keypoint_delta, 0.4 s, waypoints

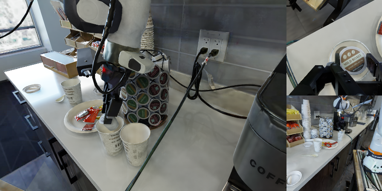R -118 307 398, -30 95 -10, -31 0 95, 50. Camera 456, -1 52 86, 100 3 0

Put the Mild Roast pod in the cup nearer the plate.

R498529501493502540518502462
